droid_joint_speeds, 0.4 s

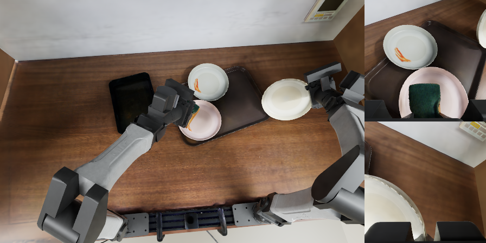R joints -35 97 67 -11 -17 -46, 386 -496 136, 75 -17 -64, 14 -90 40, 4. L joints -31 98 61 -2 14 1, 361 -13 114, 52 -59 -62, -66 -74 14, 37. Camera 69 21 787, 37 -3 -93, -9 -100 -1

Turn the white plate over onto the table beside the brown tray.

[0.22, 0.31, -0.41, 1.39, 0.97, -1.11, 1.00, 0.00, 0.00, 0.00, 0.00, 0.00, 0.00, 0.56]
